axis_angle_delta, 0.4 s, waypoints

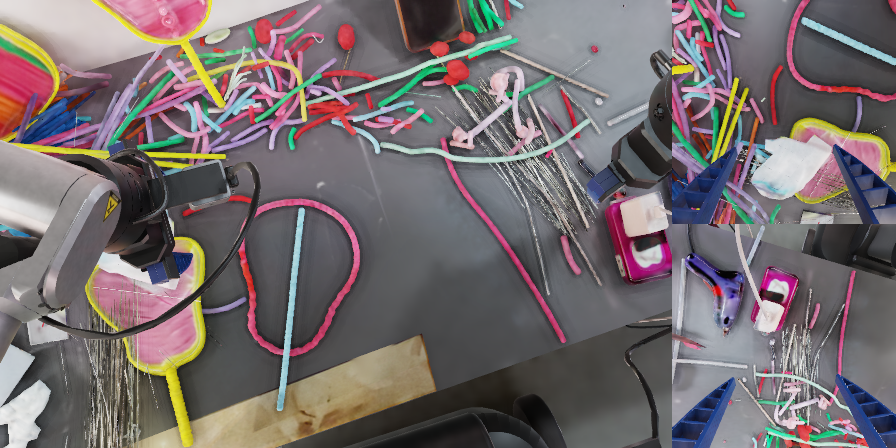R 295 -337 178, -10 -3 -99, -28 96 -1, 101. L 420 173 108, 4 -20 -98, -100 -2 -4, 95. Camera 211 37 1002, 15 -5 -99, -32 -95 0

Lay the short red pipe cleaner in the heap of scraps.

right position: -0.1 0.0 -0.1; rotation: 0.30 0.10 0.95 1.0; gripper: 10.2
left position: -2.0 2.5 2.7; rotation: -0.68 0.73 -0.05 0.7; gripper: 10.2
